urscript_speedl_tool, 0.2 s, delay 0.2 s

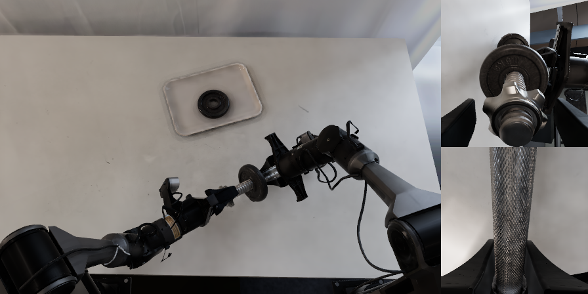R 107 829 292, -53 85 -1, 44 27 -86, 25. L 3 788 226, 79 33 52, 36 -93 3, 69. Camera 930, -1 91 41, 100 1 0

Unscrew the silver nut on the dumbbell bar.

speedl(in_tool([0.000, 0.000, 0.000, 0.00, 0.00, 0.00]), a=5) # right
rq_move(255) # right
speedl(in_tool([0.001, -0.001, 0.001, 0.01, 0.00, 2.90]), a=5) # left
rq_move(76) # left
